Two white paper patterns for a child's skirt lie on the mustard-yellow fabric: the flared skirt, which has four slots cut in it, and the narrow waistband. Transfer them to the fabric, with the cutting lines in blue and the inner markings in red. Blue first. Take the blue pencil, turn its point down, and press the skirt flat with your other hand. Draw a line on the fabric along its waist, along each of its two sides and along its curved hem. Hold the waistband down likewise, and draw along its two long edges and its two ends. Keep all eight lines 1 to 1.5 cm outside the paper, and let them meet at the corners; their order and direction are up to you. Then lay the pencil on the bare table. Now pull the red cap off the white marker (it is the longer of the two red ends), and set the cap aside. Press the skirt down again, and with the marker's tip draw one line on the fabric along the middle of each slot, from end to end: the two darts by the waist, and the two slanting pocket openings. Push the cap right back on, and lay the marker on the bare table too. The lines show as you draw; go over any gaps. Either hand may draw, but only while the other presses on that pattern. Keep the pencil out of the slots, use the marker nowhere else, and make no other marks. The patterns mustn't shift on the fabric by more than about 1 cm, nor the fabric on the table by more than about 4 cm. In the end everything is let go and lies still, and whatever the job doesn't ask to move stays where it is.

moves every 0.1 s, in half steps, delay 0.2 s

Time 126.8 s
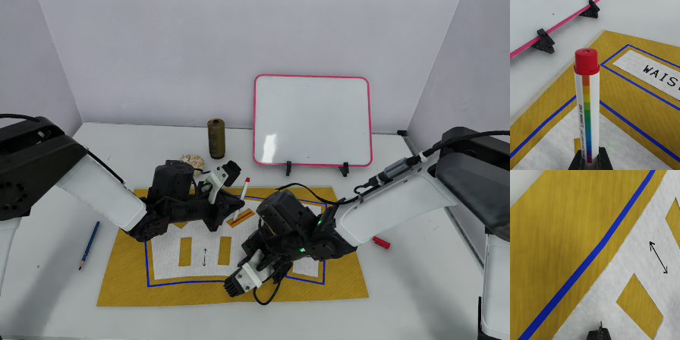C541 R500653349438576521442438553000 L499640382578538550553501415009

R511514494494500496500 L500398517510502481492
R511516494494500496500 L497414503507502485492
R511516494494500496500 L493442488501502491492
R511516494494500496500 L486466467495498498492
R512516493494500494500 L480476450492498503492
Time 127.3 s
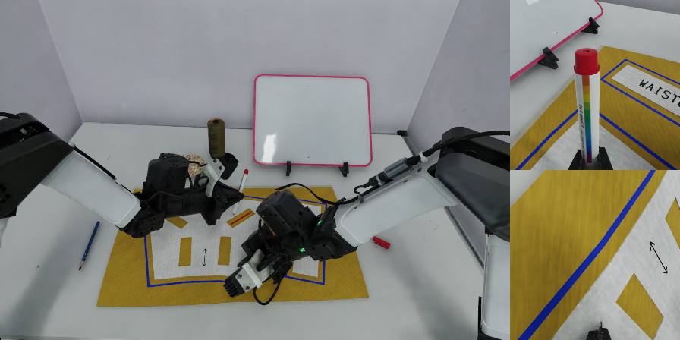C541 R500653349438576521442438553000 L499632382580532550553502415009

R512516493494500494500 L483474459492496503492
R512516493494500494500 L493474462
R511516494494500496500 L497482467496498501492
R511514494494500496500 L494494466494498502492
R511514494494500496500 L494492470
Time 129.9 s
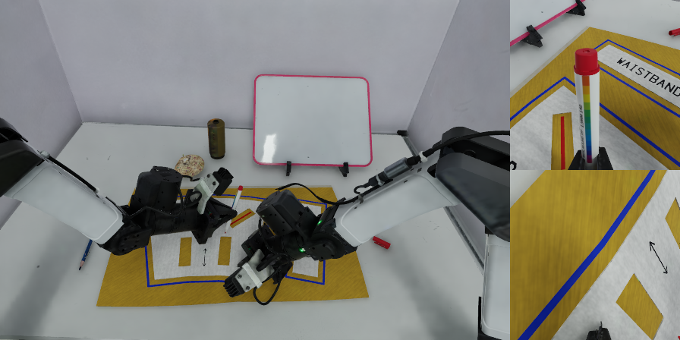C541 R500653349438576521442438553000 L495635370578540549553500415009

R511516494494500496500 L499504504
R511514494494500496500 L497510510503500497492
R511514494494500496500 L496522508502500499492
R511516494494500496500 L495536504500500500492
R511516494494500496500 L494556496496502506492
R512516493494500494500 L488572491489500510492
R512516493494500494500 L495552481490502508492
R512516493494500494500 L501524474492504503492
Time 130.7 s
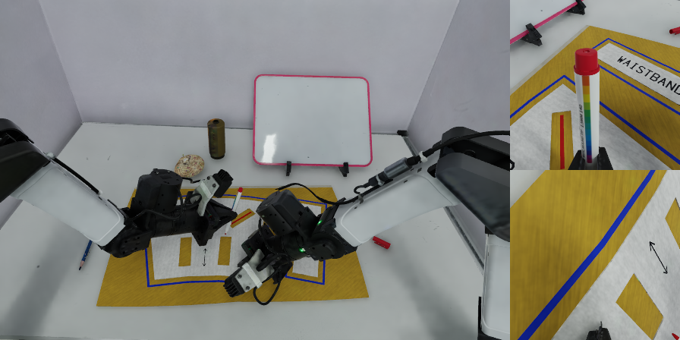C541 R500653349438576521442438553000 L495639370577541548553499415009

R511514494494500496500 L502516463494502502492
R511514494494500496500 L501512457
R511514494494500496500 L499512439
R511516494494500496500 L499512432495500504492
R511516494494500496500 L499508439496498501492
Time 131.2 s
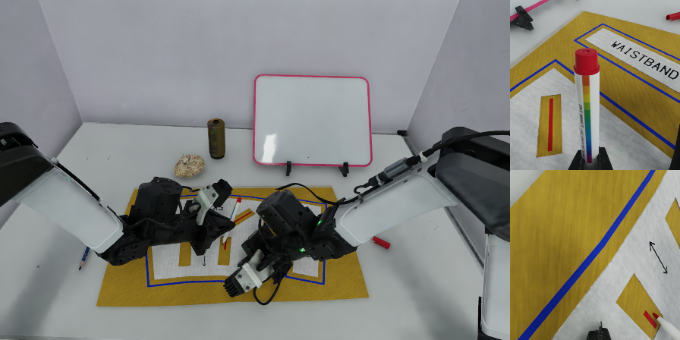C541 R500653349438576521442438553000 L495640365577543547552499415009

R511516494494500496500 L502504446498498501492
R512516493494500494500 L502488471505496496492
R512516493494500494500 L505474490509496490492
R512516493494500494500 L500440511514496484492
R511516494494500496500 L499406526515496477492
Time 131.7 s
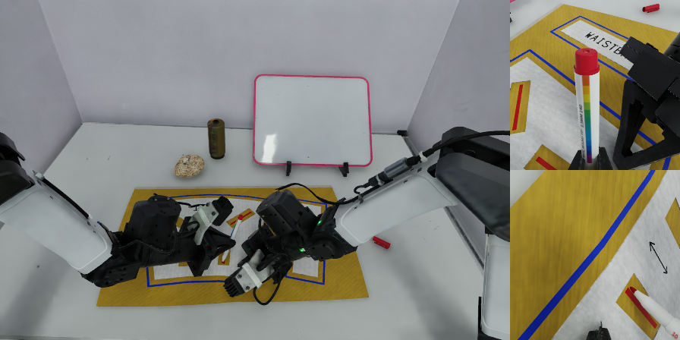C541 R500653349438576521442438553000 L495640354577544546551499414009

R511514494494500496500 L498414513512498481492
R511516494494500496500 L498444494507498489492
R512516493494500496500 L480490499498506501492
R512516493494500494500 L465524504493512509492
R512516493494500494500 L444526527491512512492
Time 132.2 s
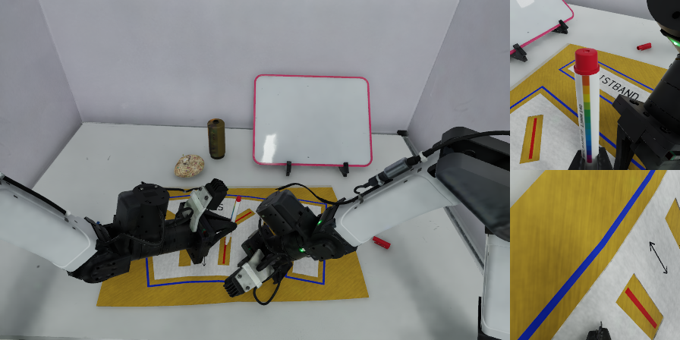C541 R500653349438576521442438553000 L496626354581532549552501414009

R512516493494500494500 L431516544493510509492
R511516494494500496500 L435504543496510508492
R511514494494500496500 L440502541498512505492
R511514494494500496500 L443502542498512505492
R511516494494500496500 L443502548498512505492
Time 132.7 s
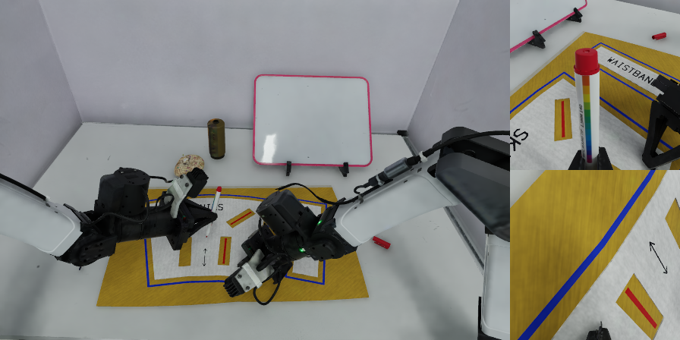C541 R500653349438576521442438553000 L483628363580537548552499414009

R512516493494500496500 L444496556499510504492
R512516493494500494500 L448486561503510503492
R512516493494500494500 L448484563504510501492
R512516493494500494500 L467492544503510501492
R511514494494500496500 L465502544503510501492
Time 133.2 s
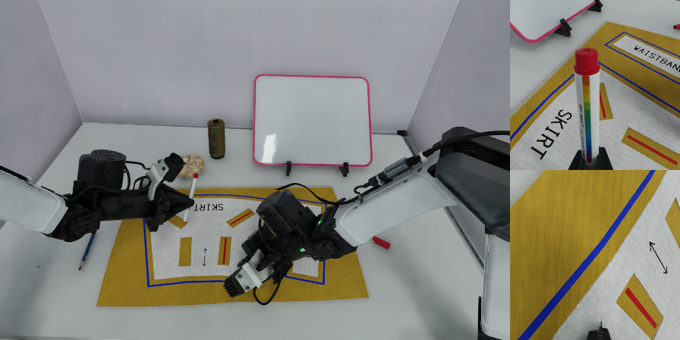C541 R500653349438576520442438553000 L471628373578540548553499415009

R511514494494500496500 L466512546501508502492
R511514494494500496500 L457516558501506502492
R511514494494500496500 L464514549
R511516494494500496500 L476516539501506502492
R511516494494500496500 L483522530500508500492
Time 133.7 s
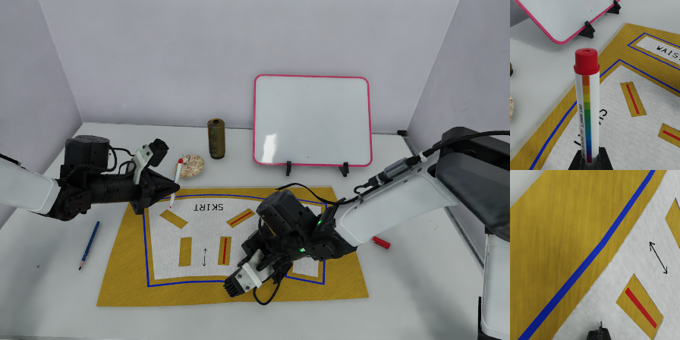C541 R500653349438576520442438553000 L462627382577539550554501416009

R512516493494500494500 L483526530
R512516493494500494500 L479526531500504500492
R512516493494500494500 L486516526
R511514494494500496500 L495512521
R511514494494500496500 L498512518504506499492
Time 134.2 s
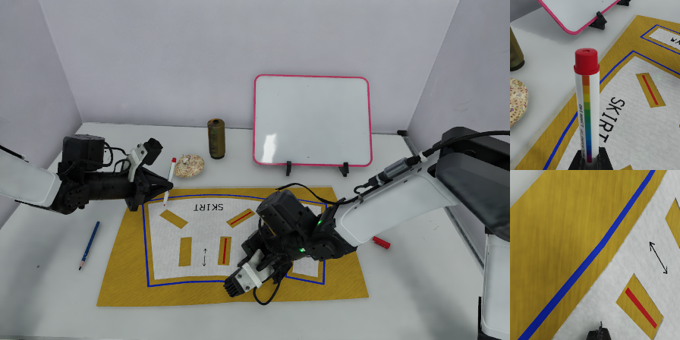C541 R500653349438576520442438553000 L458631386577541549554500416009

R511514494494500496500 L499516515
R511516494494500496500 L499518515501504497492
R511516494494500496500 L497516516
R512516493494500496500 L497514516
R512516493494500494500 L497508514
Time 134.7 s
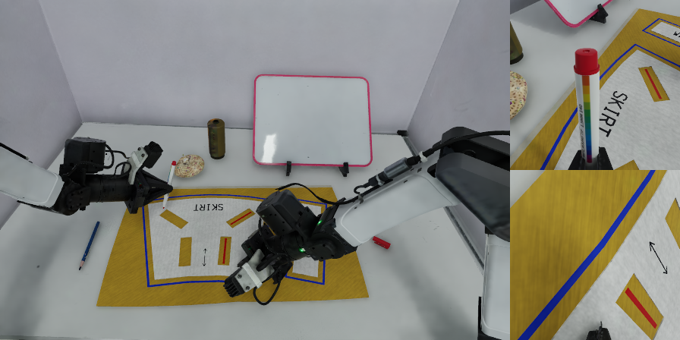C541 R500653349438576520442438553000 L457634386577542549554499416009

R512516493494500494500 L498504513503504497492
R512516493494500494500 L498504511503504497492
R511514494494500496500 L500504511
R511514494494500496500 L498504511
R511514494494500496500 L500502511
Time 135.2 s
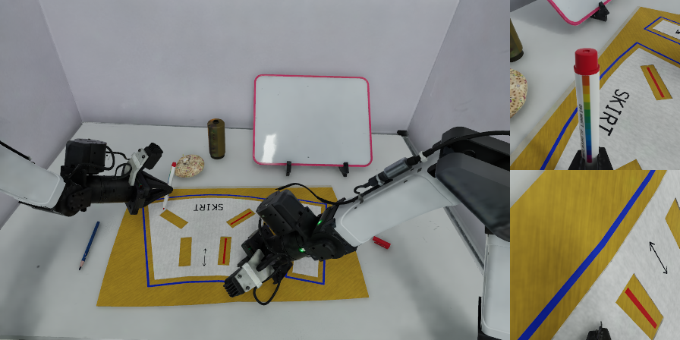C541 R500653349438576520442438553000 L457635387577542549554499416009

R511516494494500496500 L502496510
R511516494494500496500 L503490509
R512516493494500494500 L504492505
R512516493494500494500
R512516493494500494500
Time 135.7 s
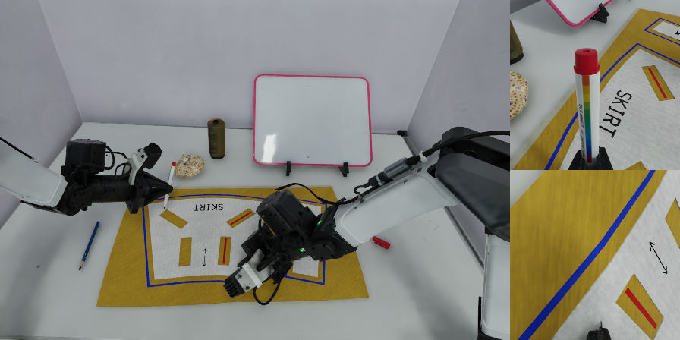C541 R500653349438576520442438553000 L457635388578541548553499415009

R511514494494500496500 L499504498
R511514494494500496500 L499504498
R511514494494500496500 L499504498
R511516494494500496500 L499504498
R511516494494500496500 L499504498
R512516493494500496500 L499504498
R512516493494500494500 L499504498
R512516493494500494500 L499504498
R512516493494500494500 L497524486494500502492
R511516494494500496500 L498546475491500503492
R511514494494500496500 L497556474491500503492
R511514494494500496500 L496560472491500503492
R512516493494500494500 L497554474489498504492
R512516493494500494500 L496546476489498506492
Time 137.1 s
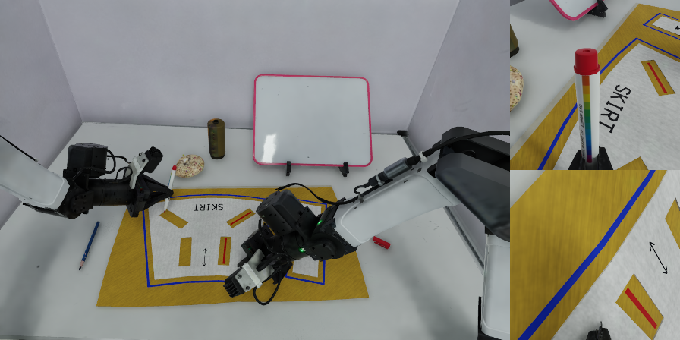C541 R500653349438576520442438553000 L457639387578542546552497415009

R511516494494500496500 L504540469487500505492
R511514494494500496500 L514534461484500504492
R511514494494500496500 L523528458484498504492
R512516493494500494500 L531524455486496503492
R512516493494500494500 L542524445486498503492
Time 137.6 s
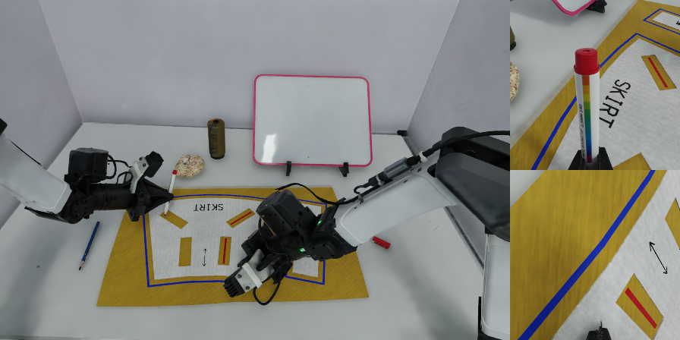C541 R500653349438576520442438553000 L457640387578541547552499415009

R511516494494500496500 L547524436484496504492
R511514494494500496500 L544522439486496503492
R511514494494500496500 L539520443487496505492
R512516493494500494500 L526510461492496503492
R512516493494500494500 L515500476496494501492
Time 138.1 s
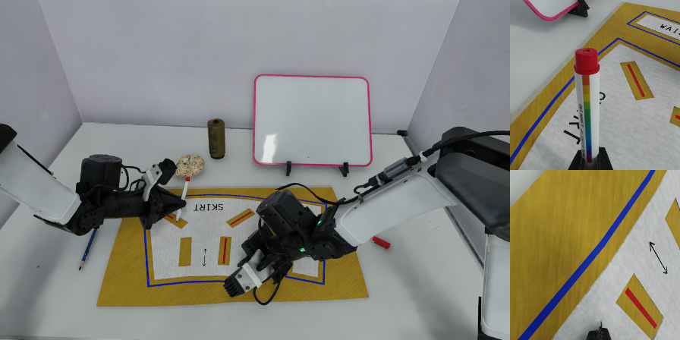C541 R500653349438576520442438553000 L466640381579541546551499414009

R511516494494500496500 L491464486500494494492
R511514494494500496500 L474430492504494488492
R511514494494500496500 L483422500506496487492
R512516493494500494500 L499426504507498489492
R512516493494500494500 L513466483497496499492
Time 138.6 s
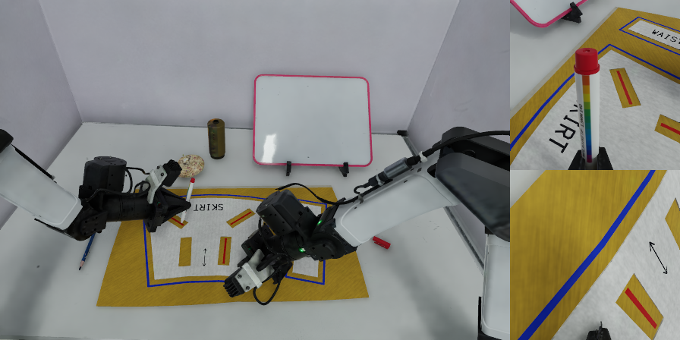C541 R500653349438576520442438553000 L468636379579539548551501414009

R512516493494500496500 L522490460491494505492
R511514494494500496500 L525494451492494507492
R511514494494500496500 L527494446495496504492
R512516493494500494500 L515510452493496505492
R512516493494500494500 L507520461491494505492
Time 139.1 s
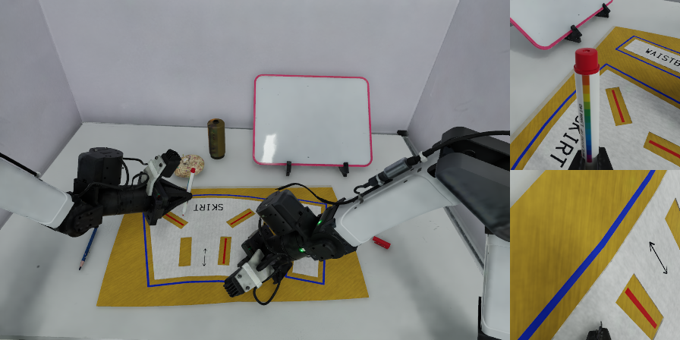C541 R500653349438576520442438553000 L471629376579536549552502414009

R511516494494500496500 L501514472495494504492
R511514494494500496500 L499512479495494504492
R511514494494500496500 L496512482494496502492
R512516493494500494500 L495514485494496502492
R512516493494500494500 L496520482494496502492
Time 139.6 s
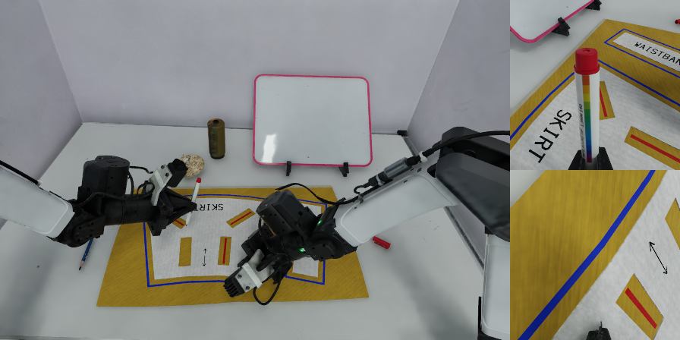C541 R500653349438576520442438553000 L473631372578539548552502414009

R511516494494500496500 L496524482492496503492
R511514496494500496500 L496526482492496503492
R511514494494500496500 L499520485494498502492
R512516493494500494500 L497518486
R512516493494500494500 L497516486
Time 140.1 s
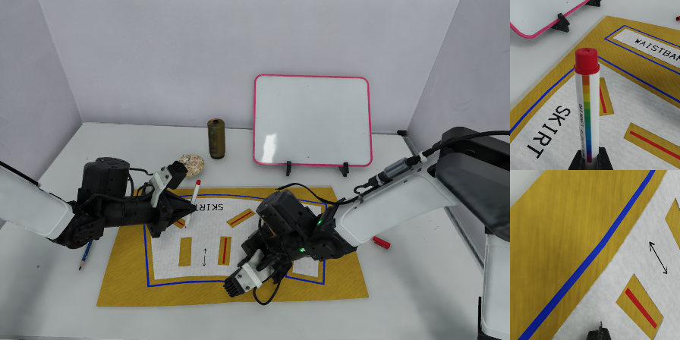C541 R500653349438576520442438553000 L473633371578541548552501415009

R511514494496500495500 L497514486
R511514494496500495500 L499514485
R511514494496500495500 L500512489
R511514496496500495500 L501504496
R511514494496500495500
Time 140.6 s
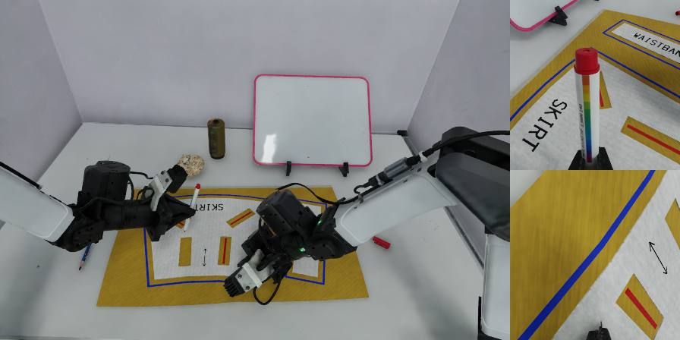C541 R500653349438576520442438553000 L473635369577542547552500415009

R511514494496500495500
R511514494496500495500
R511514494496500495500
R511514494496500495500
R511514494496500495500
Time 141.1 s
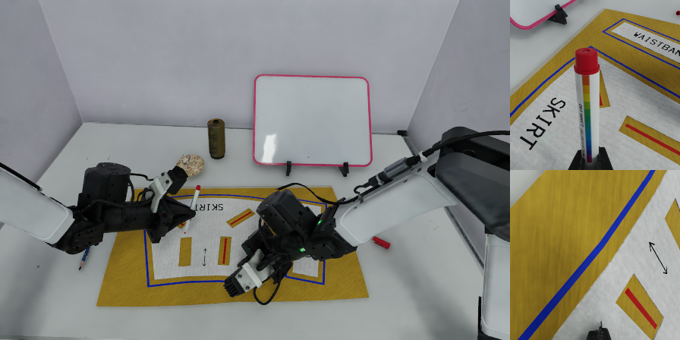C541 R500653349438576520442438553000 L473635369577542548553500415009

R511514494496500495500 L499506503502500499492
R511514494496500495500 L498510507504500499492
R511514494496500495500 L495522504
R511514494496500495500 L494530502500498500492
R511514494496500495500 L494534496495500504492
R511514494496500495500 L493536492493500505492
R511514494496500495500 L497518486492500503492
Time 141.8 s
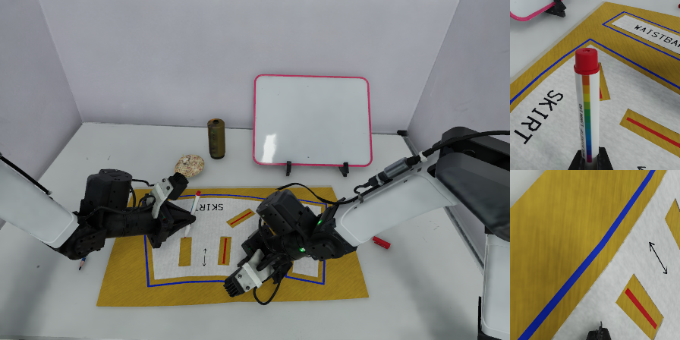C541 R500653349438576520442438553000 L473640369577543547553499415009

R511514494496500495500 L502514476491502503492
R511514494496500495500 L501514461489500504492
R511514494496500495500 L501514451489498506492
R511514494496500495500 L503516431489500506492
R511514494496500495500 L502516423489500506492
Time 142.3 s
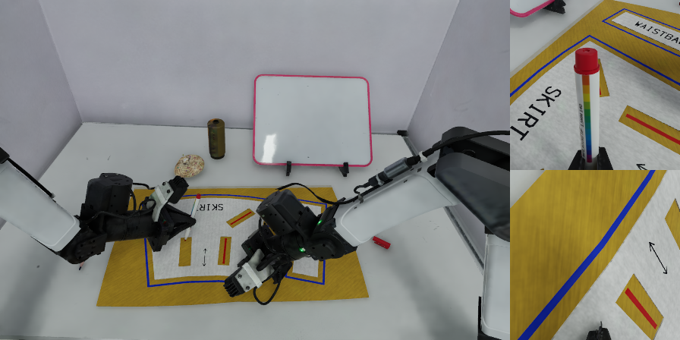C541 R500653349438576520442438553000 L473640366577543548553499415009

R511514494496500495500 L502512429491500505492
R511514494496500495500 L503508437493502505492
R511514496496500495500 L501502457495504504492
R511514494496500495500 L502496471499506503492
R511514494496500495500 L495468493503506497492
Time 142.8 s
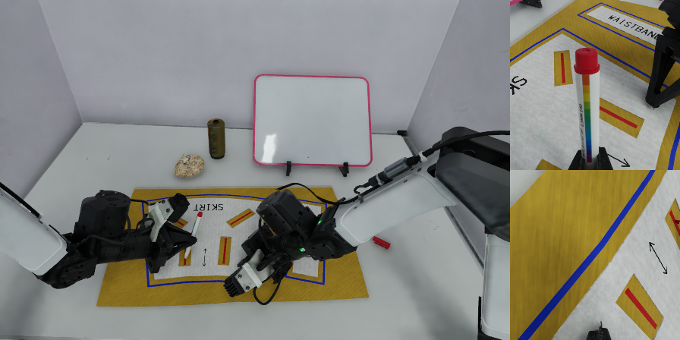C541 R500653349438576520442438553000 L475640354578544545551499414009

R511514494496500495500 L491438505505504492492
R511514494496500495500 L491428512507504489492
R502496482491494499500 L495436504507502489492
R496484472488492502500 L499460496502500495492
R491474463485488505500 L503478490
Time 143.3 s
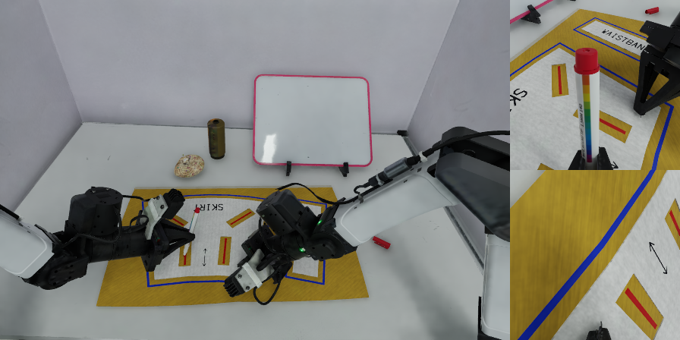C541 R500653349438576520442438553000 L474632354580538546550500413009

R490446459483488506500 L502468493
R486418456484488508500 L499454496
R487420464488490509500 L499460498
R484422480496494512500 L503466503
R475424501502498518500 L506478506
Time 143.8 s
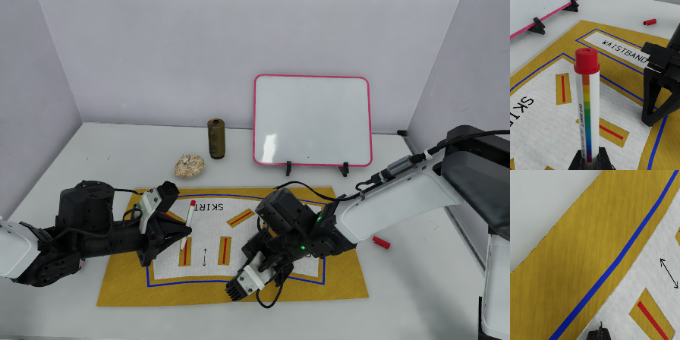C541 R501653343440579509437446555000 L474628352580537547550500414009

R469424513507502521500 L506486506
R464420517511502524500 L507482508
R461418521511504526500 L510478509
R463422520511502524500 L510478509
R469440515509502520500 L506482504
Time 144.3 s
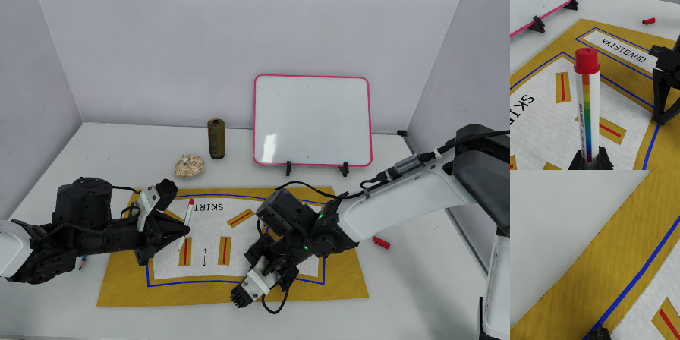C541 R502651340441581504435449556000 L474627352580539546550499414009

R479466512507502512500 L501492502
R491492505504502505500 L498496501
R498506501
R502508499
R502508499
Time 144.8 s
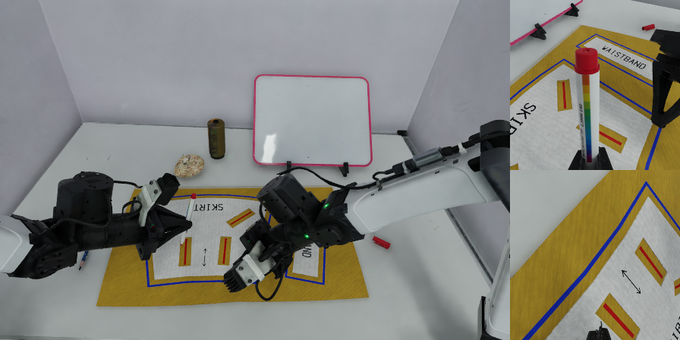C541 R498643342434575508440441555000 L474625353580538546550499414009

R504510501
R507510502
R507510502
R505510502
R504510501
R504510501
R504510499
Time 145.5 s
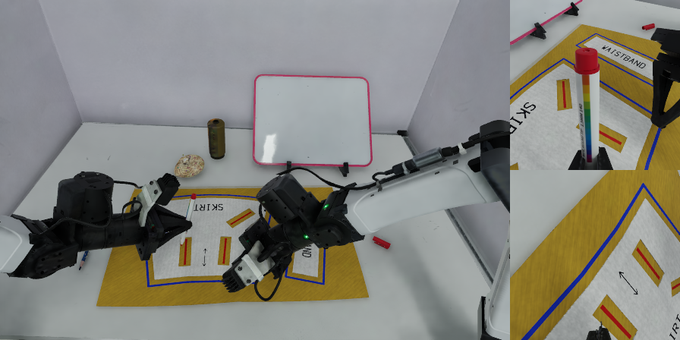C541 R497642342434574509441441554000 L474625353580538546550499414009

R504508499
R504508499
R524512502494502496540
R544516505491506493540
R575516513486518486535
R593510517483528483506
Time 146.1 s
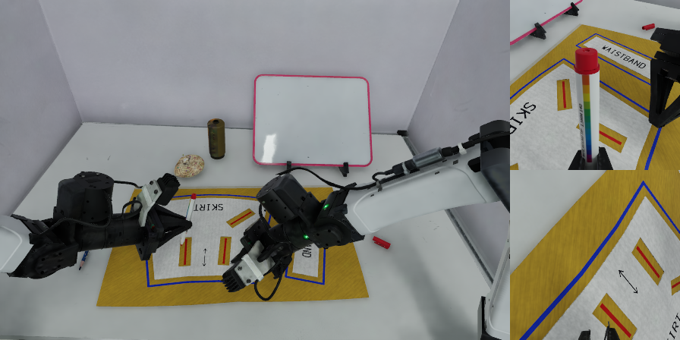C541 R498643342434575509441441555024 L474625353580538546550499414009

R579494518485526488500
R578484521485532488500
R584488521482538485500
R599496522478544480500
R611498524477550478500
